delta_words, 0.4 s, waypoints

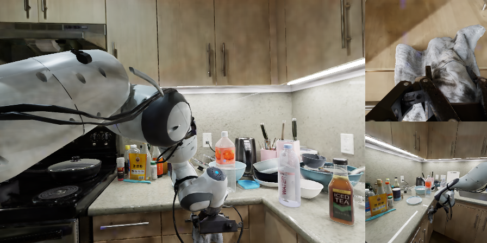R 90 479 771, -6 86 50, -100 -2 -9, 45. Camera 369, 0 1 100, 100 3 0

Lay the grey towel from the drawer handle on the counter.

R right 1 down 4 away 2 tipnear 1 close 45
